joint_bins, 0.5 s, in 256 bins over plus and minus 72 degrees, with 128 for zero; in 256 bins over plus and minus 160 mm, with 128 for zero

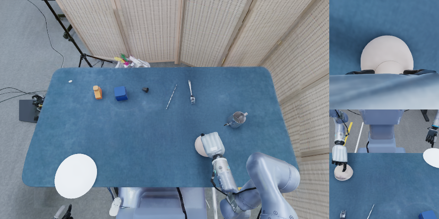R joints 65 -93 -26 -109 -24 97 -42, 362 -236 63, 2 0 -100, 93 38 2, 47, tips -14 99 108, -31 142 133, -29 79 78, -42 81 65, -57 77 56. L joints 31 -78 -24 -68 168 35 150, 70 421 16, 100 5 -7, -7 0 -100, 43, tips 13 88 119, 30 126 144, 31 72 91, 42 74 73, 59 72 65. Camera 226 -25 849, 38 2 -93, 3 -100 -1

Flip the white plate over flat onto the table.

128 128 128 128 128 128 128 0 128 128 128 128 128 128 128 128 128 128 128 128 128 128 128 125 129 134 129 118 130 135 100 128 128 128 128 128 128 128 128 128 128 128 128 128 128 128
